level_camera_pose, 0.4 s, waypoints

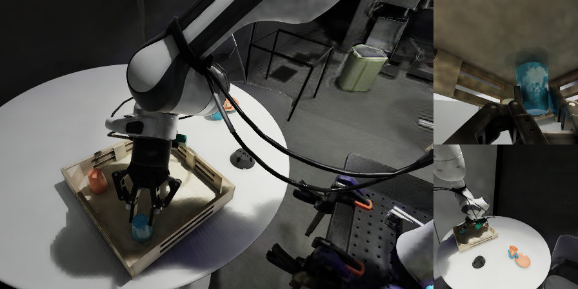R -104 488 291, -7 80 -60, 99 1 -11, 32. Camera 542, 7 68 73, 100 -10 0
R474622323493580440599501489032

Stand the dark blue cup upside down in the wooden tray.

R474623319495575434600500493000
